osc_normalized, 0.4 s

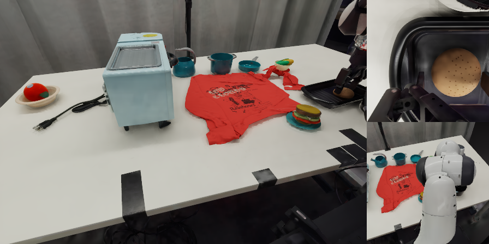R 496 -465 18, 0 1 -100, 5 100 1, 77. Camera 137 378 391, 73 -28 -62, -38 -93 -3

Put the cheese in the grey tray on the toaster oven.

[0.001, 0.000, 0.081, 0.004, 0.002, 0.038, -0.75]
